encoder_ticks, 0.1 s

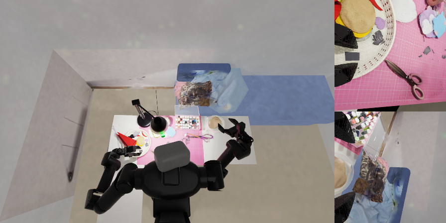R joints 3 -7 -46 -129 31 46 92, 385 -435 240, 76 33 -56, 40 -92 1, 92. L joints 48 40 15 -120 -12 4 -63, 181 262 22, 9 -58 -81, -99 -15 0, 28. Camera 80 8 1394, 32 0 -95, -2 -100 -1
2079,1973,1526,575,2404,2576,3100,92,2589,2508,2215,687,1910,2090,1337,28

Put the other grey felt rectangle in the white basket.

2079,1973,1526,575,2404,2576,3100,92,2596,2505,2219,666,1911,2103,1334,28
